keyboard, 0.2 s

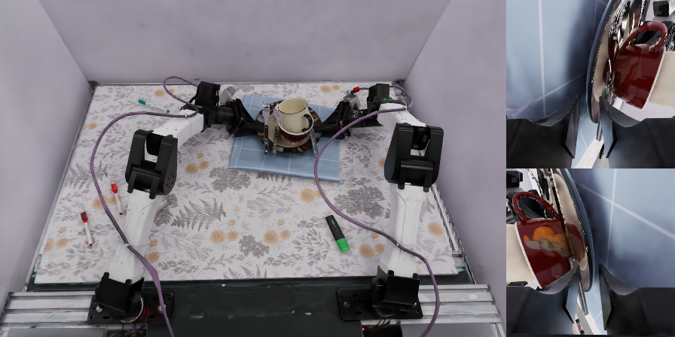R 228 801 631, -83 48 29, 47 88 -9, 23. L 16 801 635, 84 47 27, 47 -88 7, 23. Camera 831, 1 86 52, 100 -1 0

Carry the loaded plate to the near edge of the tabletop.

R> a1 f1 x4 L> x4
